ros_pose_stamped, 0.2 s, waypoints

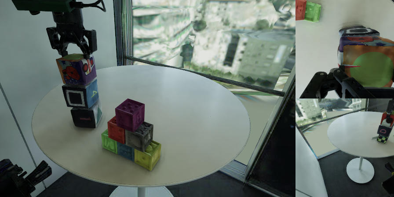R 451 53 221, 0 -1 -100, -36 93 -1, 71. Camera 160 -412 389, 72 49 -49, 58 -82 3
pose: {position: {x: 0.4510, y: 0.0534, z: 0.2205}, orientation: {x: 0.182, y: -0.983, z: 0.003, w: 0.000}}
gripper: {position: 0.0705}

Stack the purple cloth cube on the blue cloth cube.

pose: {position: {x: 0.4512, y: 0.0534, z: 0.2144}, orientation: {x: 0.185, y: -0.983, z: 0.003, w: 0.002}}
gripper: {position: 0.0303}
